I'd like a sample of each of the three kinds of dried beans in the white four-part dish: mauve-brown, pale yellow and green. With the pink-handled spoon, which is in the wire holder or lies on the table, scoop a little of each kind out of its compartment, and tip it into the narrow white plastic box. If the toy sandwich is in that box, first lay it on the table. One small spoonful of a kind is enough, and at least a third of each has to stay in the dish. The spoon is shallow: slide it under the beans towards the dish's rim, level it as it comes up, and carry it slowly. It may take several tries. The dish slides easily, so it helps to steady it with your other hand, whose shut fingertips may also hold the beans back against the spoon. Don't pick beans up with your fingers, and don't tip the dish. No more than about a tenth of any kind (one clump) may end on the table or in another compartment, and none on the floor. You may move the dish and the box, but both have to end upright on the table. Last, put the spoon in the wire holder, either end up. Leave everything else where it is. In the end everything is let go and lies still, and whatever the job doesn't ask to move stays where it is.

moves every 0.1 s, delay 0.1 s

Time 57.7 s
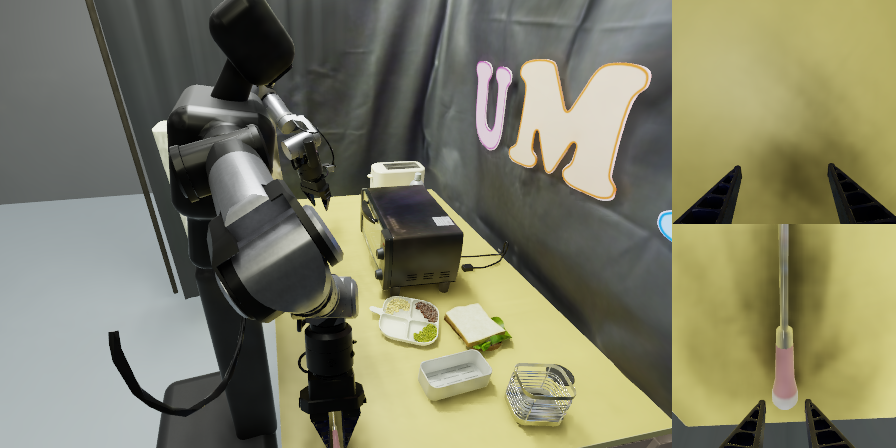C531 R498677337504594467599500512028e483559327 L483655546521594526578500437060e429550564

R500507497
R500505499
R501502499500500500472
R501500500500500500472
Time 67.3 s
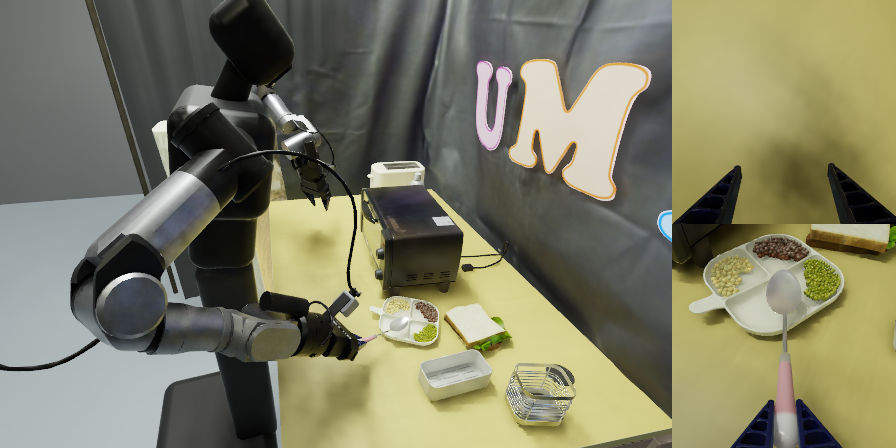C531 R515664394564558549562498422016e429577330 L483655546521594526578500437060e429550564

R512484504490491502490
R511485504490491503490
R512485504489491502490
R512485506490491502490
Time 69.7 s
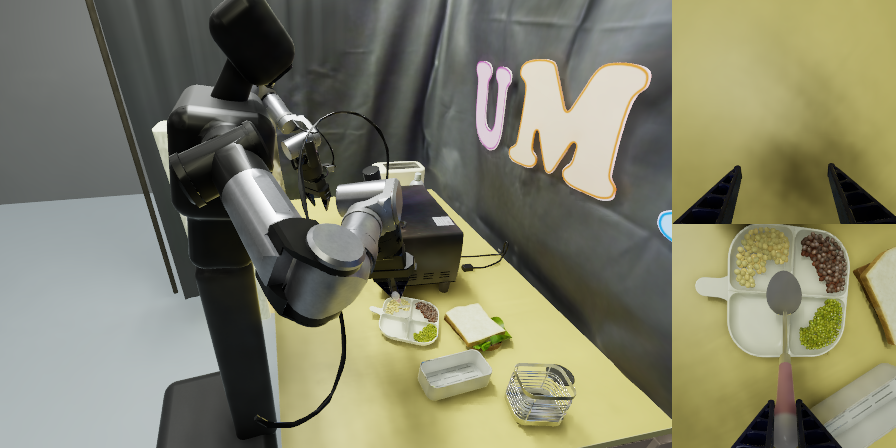C531 R535644407527595518595477480016e494573338 L483655546521594526578500437060e429550564

hold
R501506503
R501511506
R499512507500499500490
R500510505
R500508504
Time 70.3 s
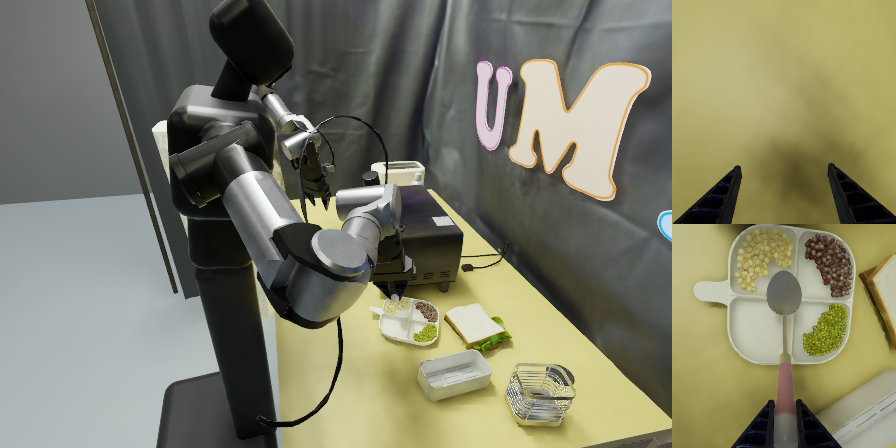C531 R534648409527595518595477481016e494576340 L483655546521594526578500437060e429550564

R501507503
R501506503
R500506502
R500507501
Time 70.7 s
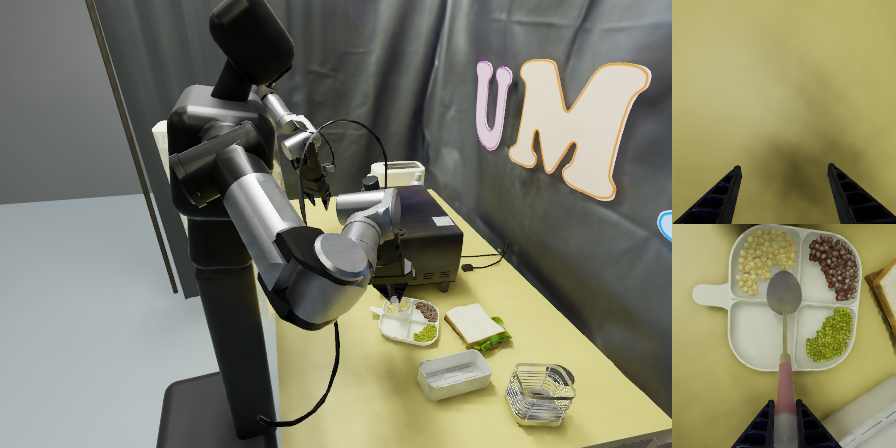C531 R535651410527595518595477481016e494578340 L483655546521594526578500437060e429550564

R500506500
R500503500
hold
hold
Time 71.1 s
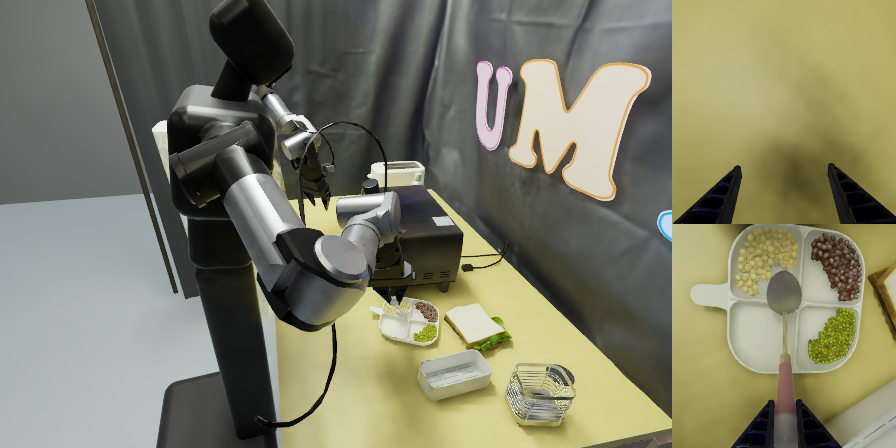C531 R535652410527595518595477481016e492578339 L483655546521594526578500437060e429550564

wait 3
R499505499504500500490
R499509497509499501490
R500512492512500502490
R501514491514501502490
R501513493511501501490
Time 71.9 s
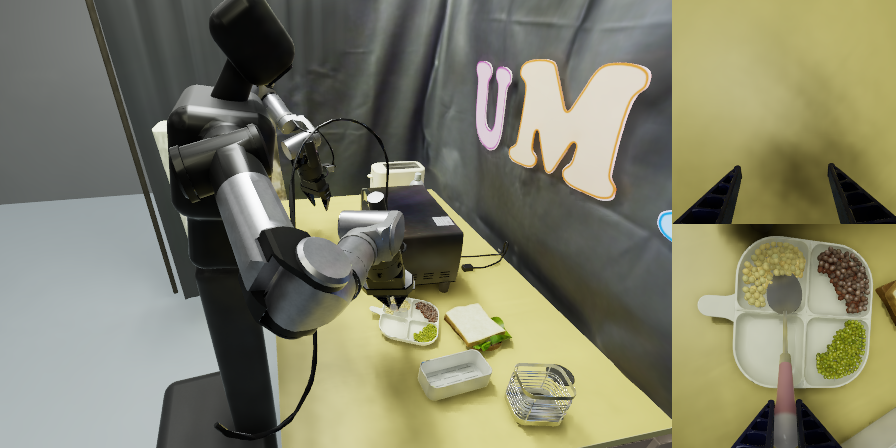C531 R534657409524590537596483478016e486575334 L483655546521594526578500437060e429550564

R501511496508502501490
R500507502506501501490
R500504503503500501490
R500503505503500501490
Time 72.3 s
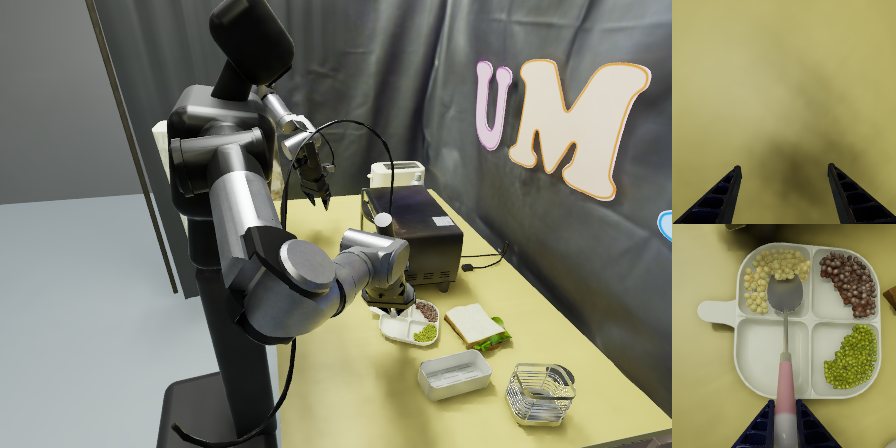C531 R535660410524587543596486476016e482574331 L483655546521594526578500437060e429550564

R499504506504500500490
R498506504505501499490
R496507501507502499490
R493509498510504498490
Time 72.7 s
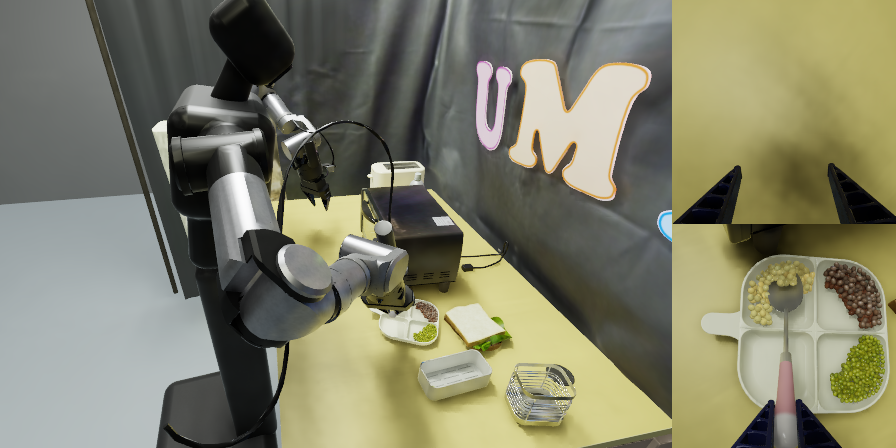C531 R534662412526581552595487473016e477576330 L483655546521594526578500437060e429550564

R491510495511506497490
R487512494511509497490
R485511496512511497490
R482509498512512498490
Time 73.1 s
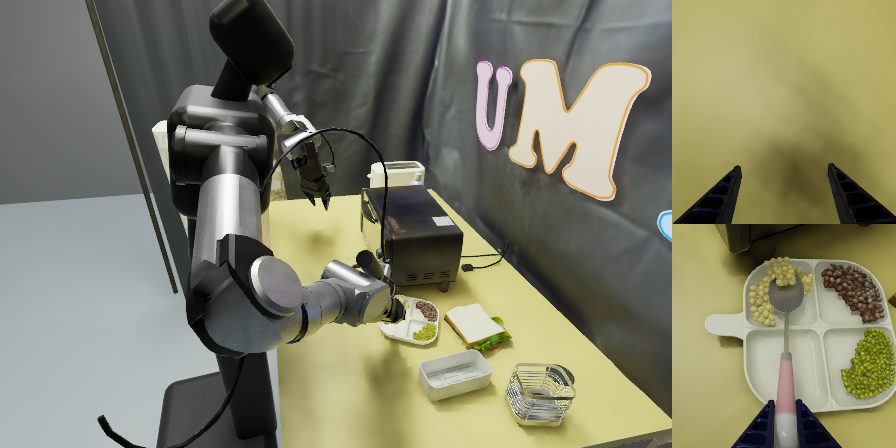C531 R529666411536571561591487461016e467578328 L483655546521594526578500437060e429550564

R484507498510513499490
R490503499506508500490
R492497501504507499490
R494493501504508499490
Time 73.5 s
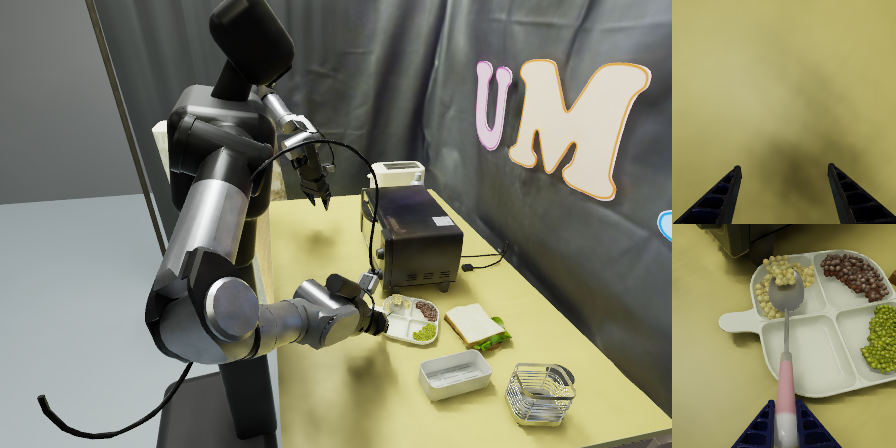C531 R524667410547564561584491446016e452583329 L483655546521594526578500437060e429550564

R491495501504507500490
R496489498502505499490
R496484497501505500490
R499488498
